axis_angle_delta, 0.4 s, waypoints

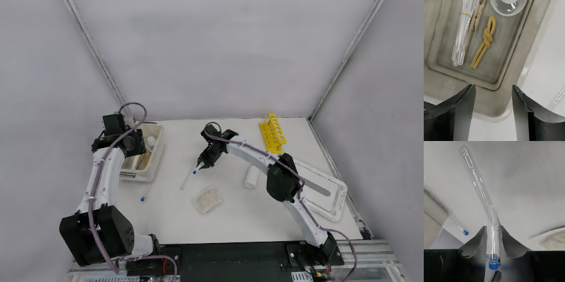R 364 135 75, 15 42 -89, -54 -73 -43, 10. L 370 394 207, 66 14 -74, 23 -97 1, 41. Camera -76 73 802, 63 0 -77, -2 -100 -2

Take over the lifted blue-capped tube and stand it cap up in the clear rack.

right position: 0.7 -0.8 4.7; rotation: 0.54 0.43 -0.72 16.7; gripper: 0.0
left position: -2.3 -6.8 1.2; rotation: -0.45 -0.83 0.32 17.9; gripper: 4.1
